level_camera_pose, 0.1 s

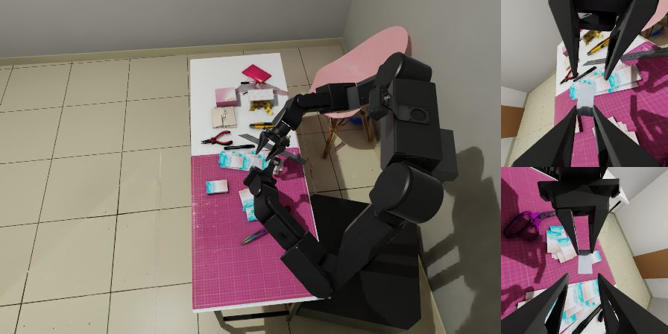R 45 1071 726, -58 54 -61, -79 -57 24, 44. L 16 1085 670, -20 49 85, 82 56 -13, 24. Camera 1223, 0 85 53, 100 0 0
R511768432442554439421443524044 L504771418480549585582556487024

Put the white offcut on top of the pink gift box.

R509769427442553438422443525044 L504771418480549585582556487018
